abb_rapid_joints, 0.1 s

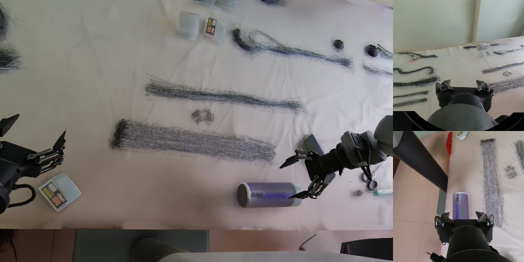R joints 72 22 -146 112 41 -8 -51, 231 -281 118, -28 36 -89, 96 6 -28, 89. L joints 116 -68 -73 -136 -24 34 32, 300 332 224, 78 -22 -58, -27 -96 0, 89. Camera 133 218 850, 27 -29 -92, 1 -95 31
T_ROB_R: MoveAbsJ [72.0,21.7,-145.7,111.7,40.8,-7.9,-51.3], vmax, fine, tool0;
T_ROB_R: g_MoveTo 89.4;
T_ROB_L: MoveAbsJ [115.6,-68.4,-72.5,-136.2,-24.0,34.2,31.7], vmax, fine, tool0;
T_ROB_L: g_MoveTo 89.4;

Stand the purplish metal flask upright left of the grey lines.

T_ROB_R: MoveAbsJ [84.0,15.1,-159.4,110.6,33.6,-3.1,-51.3], vmax, fine, tool0;
